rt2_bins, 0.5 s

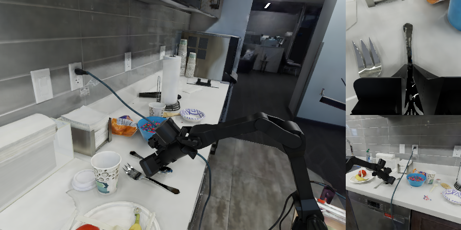R 523 146 21, 68 -3 -74, -4 -100 0, 7. Camera 136 644 511, 50 -77 -41, -81 -58 11

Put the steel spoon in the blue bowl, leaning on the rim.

0 131 118 148 127 115 135 255
